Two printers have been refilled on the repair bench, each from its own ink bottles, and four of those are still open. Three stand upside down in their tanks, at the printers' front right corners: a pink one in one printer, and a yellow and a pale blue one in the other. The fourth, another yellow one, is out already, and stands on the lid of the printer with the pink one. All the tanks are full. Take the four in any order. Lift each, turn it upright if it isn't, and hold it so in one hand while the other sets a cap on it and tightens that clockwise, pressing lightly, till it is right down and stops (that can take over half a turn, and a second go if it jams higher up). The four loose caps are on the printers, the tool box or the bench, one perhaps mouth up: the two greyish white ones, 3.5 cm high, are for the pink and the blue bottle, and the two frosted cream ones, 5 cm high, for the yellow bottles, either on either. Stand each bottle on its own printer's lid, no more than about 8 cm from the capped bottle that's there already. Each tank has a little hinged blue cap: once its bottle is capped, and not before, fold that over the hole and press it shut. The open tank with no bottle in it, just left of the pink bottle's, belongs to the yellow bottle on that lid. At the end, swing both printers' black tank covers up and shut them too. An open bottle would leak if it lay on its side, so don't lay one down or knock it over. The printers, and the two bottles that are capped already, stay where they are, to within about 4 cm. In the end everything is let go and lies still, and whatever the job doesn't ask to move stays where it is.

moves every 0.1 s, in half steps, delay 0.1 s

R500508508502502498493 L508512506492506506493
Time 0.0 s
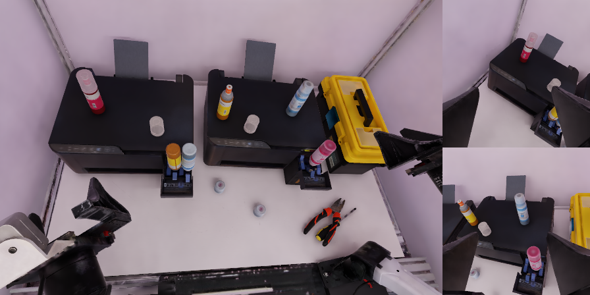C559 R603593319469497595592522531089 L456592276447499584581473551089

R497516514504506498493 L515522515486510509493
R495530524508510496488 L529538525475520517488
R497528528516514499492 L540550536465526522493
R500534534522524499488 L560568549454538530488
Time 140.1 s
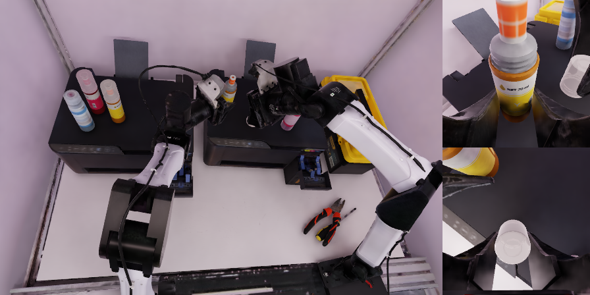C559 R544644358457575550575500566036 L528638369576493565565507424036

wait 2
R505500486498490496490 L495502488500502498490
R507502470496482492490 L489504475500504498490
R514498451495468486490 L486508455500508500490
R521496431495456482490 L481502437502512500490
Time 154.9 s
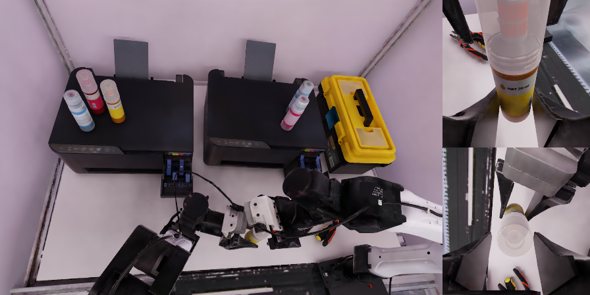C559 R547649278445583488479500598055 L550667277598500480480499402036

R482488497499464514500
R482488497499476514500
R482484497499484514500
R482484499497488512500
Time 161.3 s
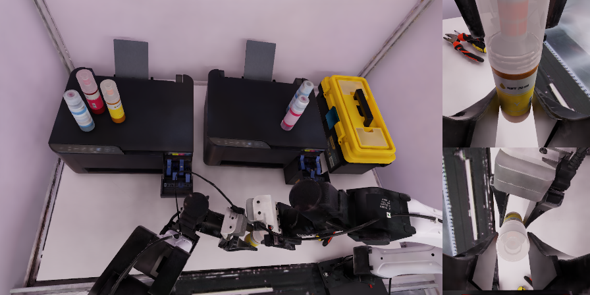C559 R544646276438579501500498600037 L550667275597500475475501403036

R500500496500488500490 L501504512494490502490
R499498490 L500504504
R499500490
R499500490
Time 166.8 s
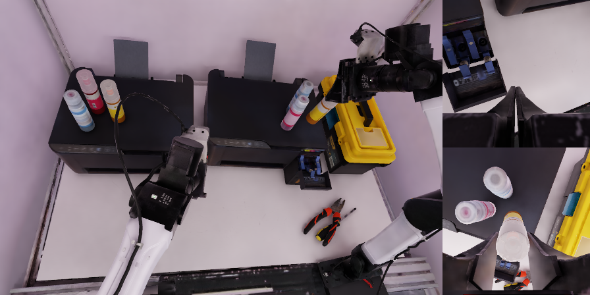C559 R593618362475574562594504534037 L506652310524575562597483483000

R516520533500508492490 L436518497470460533500
R516522531500508492490 L458510504481472523500
R514522531500506492490 L473506511487480515500
R515522527500506492490 L484496509496486508500
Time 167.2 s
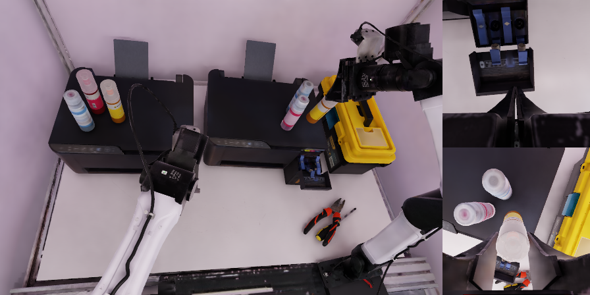C559 R593618363475574562594504533037 L498658309503586550600497500000

R513516521500504492490 L490486509502488504500
R509508512502504494490 L492478508506490502500
R506504504 L492476508506490502500
L492476508506490502500
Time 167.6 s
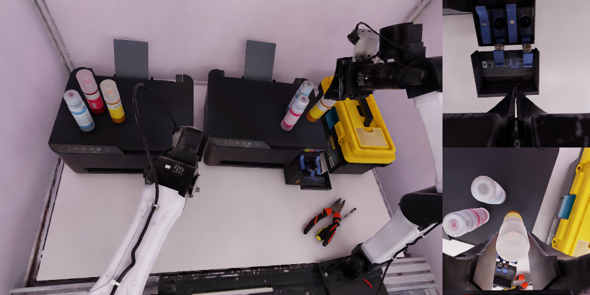C559 R595620366479575563595502530037 L497660310500588547600499502000

R500502496 L492476508506492502500
R500504494 L494478508506492500500
R500504492 L496486504504496500500
R500502492 L498494500
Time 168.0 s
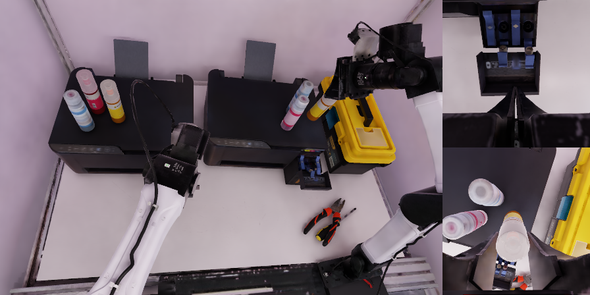C559 R595621367480575563596501530037 L496657311498587549600500505000

R500498494
R498492494
R498490496
R498490496
R500490496
R500490496
R500490496
R498490496
R498492496
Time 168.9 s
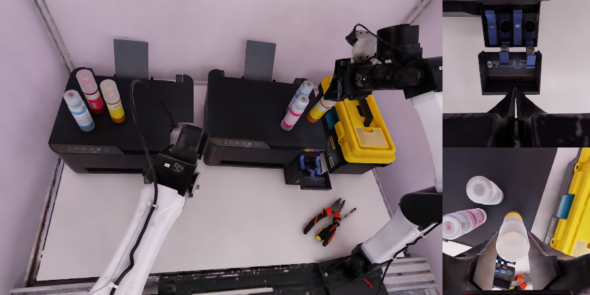C559 R595622366480575562595501530037 L496657311497587549600500506000

R500492496
R500494498
hold
hold
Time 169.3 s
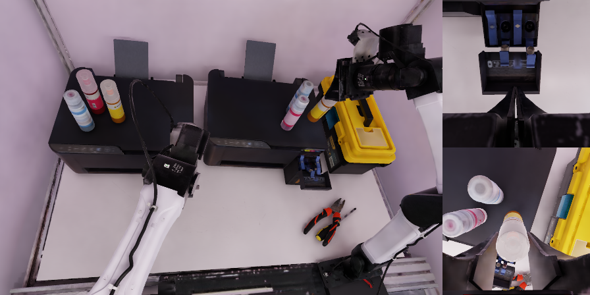C559 R595621366480575563595501530037 L496657310497587549600500506000

hold
R500506502498500500490
R502512504496500500490
R502516504
R502520506494500498490
R504526508492500498490
R503530510490502498490
R503536512490502498490
R503542512488502497490
R501546514486502495490
R501550516486502495490
R501556518484502495490
R501556516484502495490
R501558512482502495490
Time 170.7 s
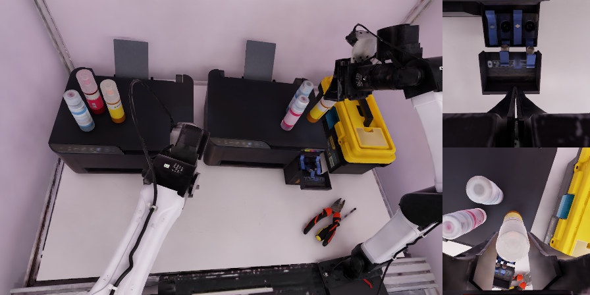C559 R595622367480576562595501530037 L496657310497587549600500506000

R504558508482502495490
R504556508482500495490
R504560504480502495490
R504566502478502493490
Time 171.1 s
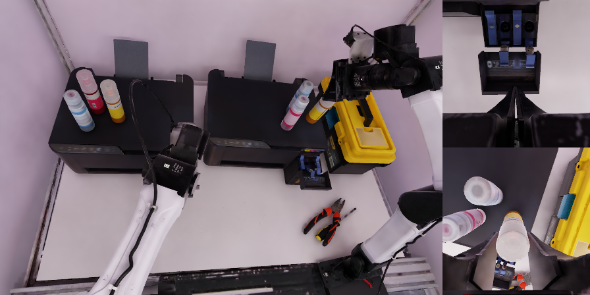C559 R595623367480577561595501530037 L496657310497587550600500506000

R506564502478502493490
R506568500476502493490
R506570500476500493490
R504568500476500495490
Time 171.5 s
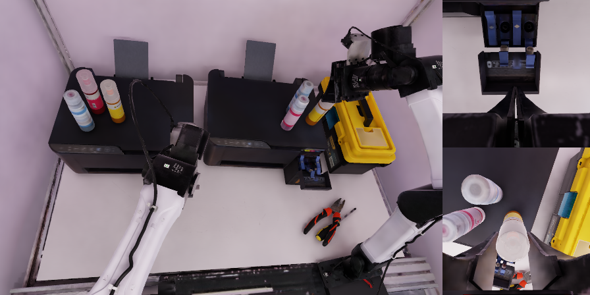C559 R595625367481578559595501530037 L496657311497587550600500506000

R506568498476502493490
R506570496474502493490
R506568496476502493490
R506570496474502493490
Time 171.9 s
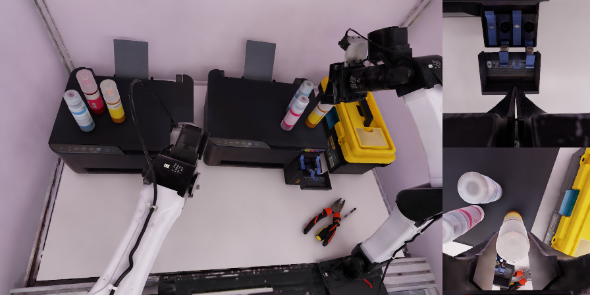C559 R595627366482580557595500530037 L496657311497587550600500506000

R506570494474502493490
R506570494476502493490
R508572494474502493490
R508578492472502493490
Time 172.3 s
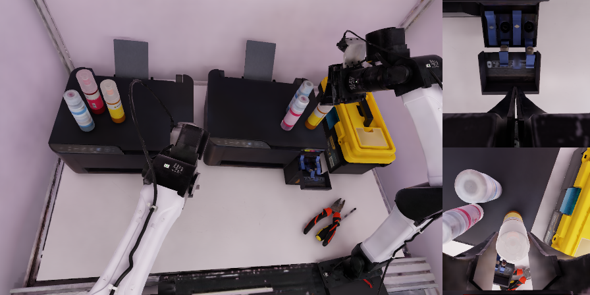C559 R595628366482581556595500530037 L496657311497587550600500506000

R508580492470502493490
R508584490468502490490
R509590486466502490490
R511590487466502490490
R500500500500500500490
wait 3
R500504500498500500522
R500504500498500500522
R500504500498500500521
R502508500
R502510498
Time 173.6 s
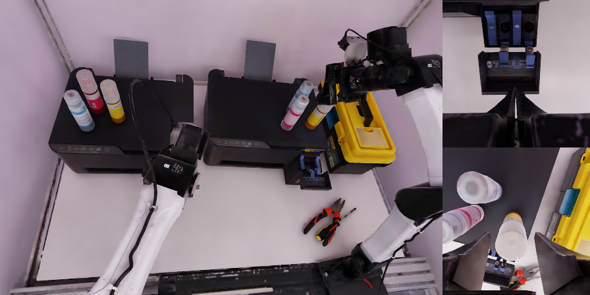C559 R595627367482580557595500530058 L496657311497587550600500506000

R502510498
R502510498
R504506492
R505500486498500500500
R509486474504502500500
R512470465508504502500
R513468447508510504493
R511470438510516506493
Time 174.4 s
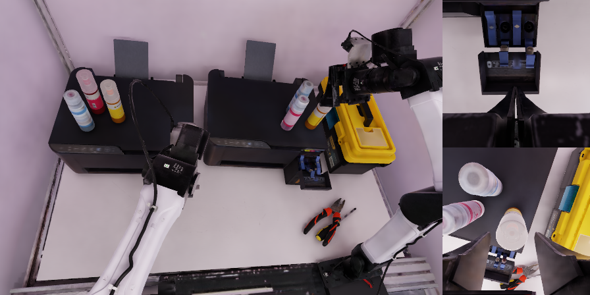C559 R596624363481579558595500530057 L496657311497587550600500506000

R506514424498522504482
R502552416488528503487
R493592408478530501478
R491614403474532499487
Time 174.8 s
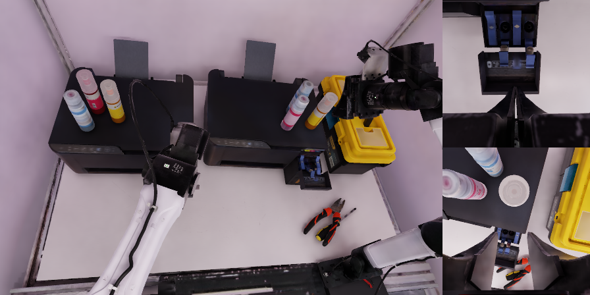C559 R598623350484578560597502524037 L496657311497587550600500506000

R493624404478532497478
R495620406482532497487
R498610418490528498483
R502598430494526498491
